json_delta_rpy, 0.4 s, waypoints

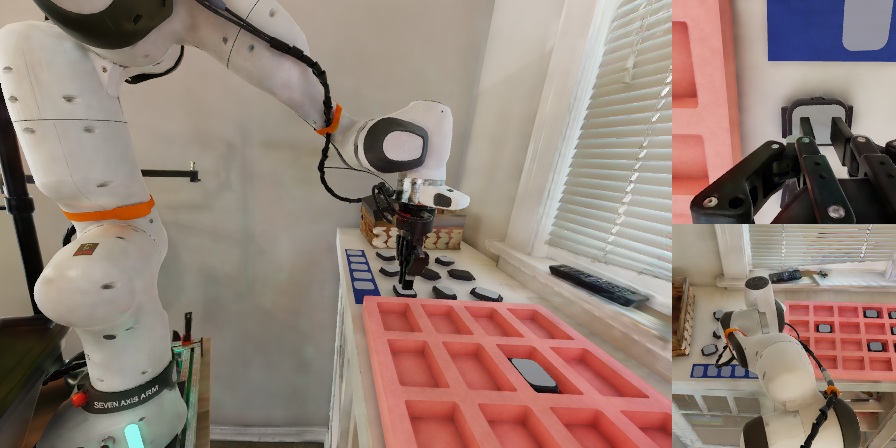R 500 -62 34, 0 0 -100, 34 94 0, 21. Camera 150 -474 286, 39 89 -26, 92 -38 7

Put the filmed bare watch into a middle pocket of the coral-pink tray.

{"arm": {"position": {"x": -0.3, "y": -1.0, "z": -3.7}, "rotation": {"roll": 0.0, "pitch": 0.0, "yaw": 1.2}, "grip": 0.77}}
